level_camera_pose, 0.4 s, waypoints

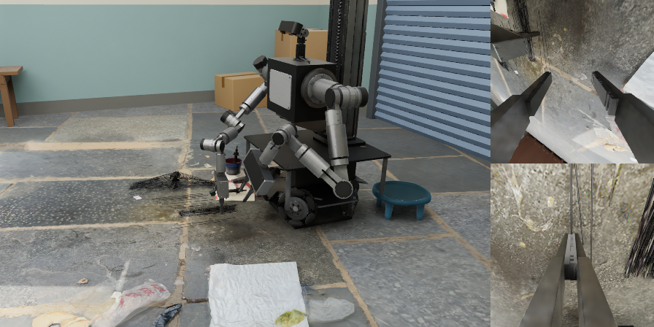R -107 879 1774, 0 100 -5, -20 5 98, 1. L -8 682 1525, -41 84 36, 31 50 -81, 46. Camera 937, 0 34 94, 100 0 0
R473720693500600495480505598001 L498671631459584536531550419046

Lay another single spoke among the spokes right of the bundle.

R453720729500600496479504598000 L498671632459584536531550419047
